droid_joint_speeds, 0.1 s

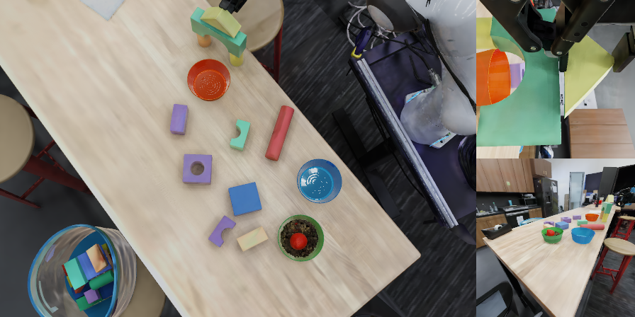R joints -53 35 -25 -101 90 69 135, 422 -465 182, 86 51 -1, 2 -1 100, 49. Camera 668 71 1243, -9 -17 -98, -88 47 0

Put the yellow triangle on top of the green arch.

[0.00, 0.01, 0.00, 0.01, 0.00, 0.00, 0.00, 0.89]
